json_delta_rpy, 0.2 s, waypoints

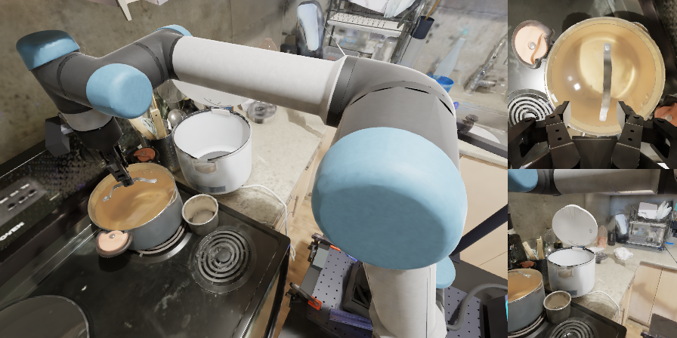R 676 162 448, 0 0 -100, 86 -52 0, 55. Camera 222 343 885, 32 -58 -75, -88 -48 0

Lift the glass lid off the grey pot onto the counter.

{"arm": {"position": {"x": -0.6, "y": 2.1, "z": -4.3}, "rotation": {"roll": 0.1, "pitch": 0.5, "yaw": 0.2}, "grip": 0.64}}
